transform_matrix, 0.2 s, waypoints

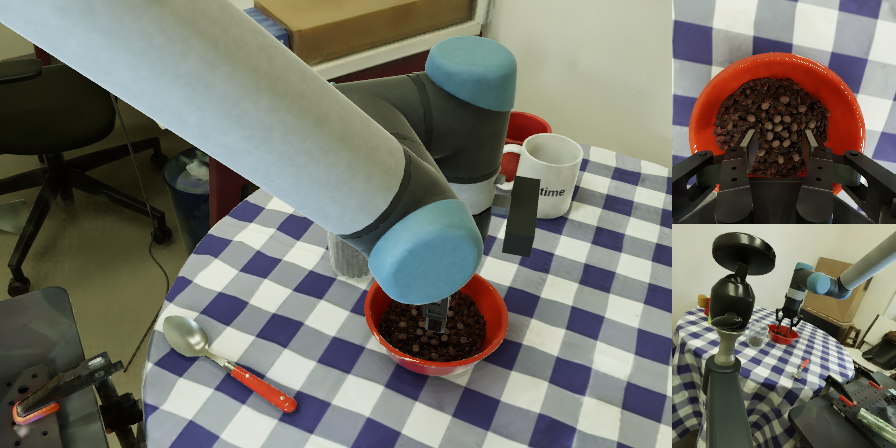R 610 -131 70, 0 0 -100, -83 -56 0, 40. Camera 198 -451 617, 48 59 -65, 77 -63 0
matrix: 0.560 -0.829 0.005 0.610 -0.829 -0.560 -0.003 -0.131 0.005 -0.002 -1.000 0.070; gripper: 0.040

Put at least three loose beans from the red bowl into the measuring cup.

matrix: 0.523 -0.852 -0.010 0.609 -0.852 -0.523 0.001 -0.131 -0.006 0.008 -1.000 0.053
